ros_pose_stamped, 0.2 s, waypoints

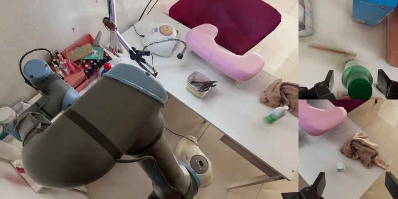R 376 -361 412, 45 0 -89, 2 -100 1, 88. L 509 700 72, 17 19 -97, 74 -67 0, 68. Camera 53 306 867, 49 -3 -87, -5 -100 0
right_pose: {position: {x: 0.3757, y: -0.3610, z: 0.4118}, orientation: {x: 0.973, y: 0.009, z: 0.232, w: 0.002}}
right_gripper: {position: 0.0876}
left_pose: {position: {x: 0.5089, y: 0.6995, z: 0.0722}, orientation: {x: -0.907, y: -0.401, z: -0.118, w: 0.053}}
left_gripper: {position: 0.0684}

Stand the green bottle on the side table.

left_pose: {position: {x: 0.5088, y: 0.6994, z: 0.0718}, orientation: {x: -0.907, y: -0.401, z: -0.118, w: 0.053}}
left_gripper: {position: 0.0679}
